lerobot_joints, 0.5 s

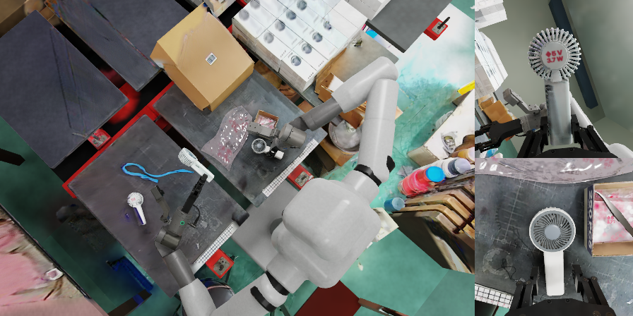R joints 96 58 -121 -131 139 28 -58, 297 -166 66, 19 7 -98, 36 -93 0, 44. L joints -6 50 17 -97 -114 55 -42, 376 112 287, 18 -93 31, -29 25 92, 28. Camera 177 160 1357, 15 -15 -98, -74 -68 0
{"right_j1.pos": 96.3, "right_j2.pos": 57.9, "right_j3.pos": -120.8, "right_j4.pos": -130.6, "right_j5.pos": 138.6, "right_j6.pos": 28.5, "right_j7.pos": -57.9, "right_grip.pos": 60, "left_j1.pos": -6.5, "left_j2.pos": 50.0, "left_j3.pos": 16.6, "left_j4.pos": -97.1, "left_j5.pos": -113.8, "left_j6.pos": 55.1, "left_j7.pos": -41.6, "left_grip.pos": 39}

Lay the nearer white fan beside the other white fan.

{"right_j1.pos": 95.9, "right_j2.pos": 57.8, "right_j3.pos": -120.4, "right_j4.pos": -130.4, "right_j5.pos": 138.3, "right_j6.pos": 28.3, "right_j7.pos": -57.0, "right_grip.pos": 61, "left_j1.pos": -5.9, "left_j2.pos": 50.2, "left_j3.pos": 16.1, "left_j4.pos": -97.4, "left_j5.pos": -113.0, "left_j6.pos": 55.3, "left_j7.pos": -43.2, "left_grip.pos": 21}
